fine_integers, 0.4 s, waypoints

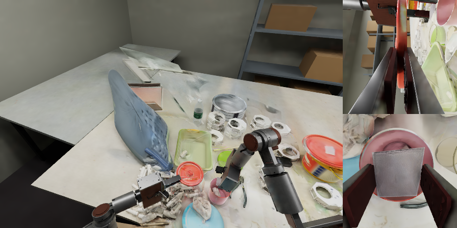R 448 -237 134, 7 12 -99, 89 -45 0, 42. L 419 -29 208, 43 -90 -1, -1 1 -100, 5. Base. Camera 57 -1 838, 78 0 -62, 1 -100 1
44764,-23679,13416,-26072,-16119,-1860,4229,41866,-2865,20778,-4528,19848,-19662,511,0,0,0

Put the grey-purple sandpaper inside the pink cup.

44707,-23324,12426,-26049,-16114,-2007,0,41884,-2882,20803,-4507,19834,-19678,0,0,0,0
